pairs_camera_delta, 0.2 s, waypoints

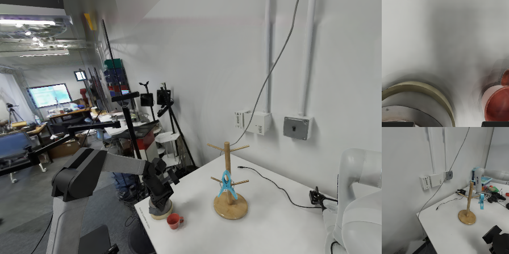R -143 387 722, 41 81 42, 42 24 -87, 13. Camera 641, -13 -93 -33

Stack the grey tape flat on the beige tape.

position x=+0 y=-3 z=+5 rotation rx=+0.2 ry=-0.2 rz=+0.1 grip=-13
